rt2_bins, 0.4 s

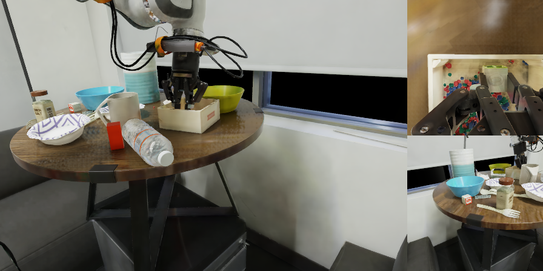R 589 -144 41, -29 -5 -96, -20 98 1, 29. Camera 93 -595 238, 74 56 -37, 59 -81 -5

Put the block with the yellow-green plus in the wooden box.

0 128 128 128 128 128 129 132
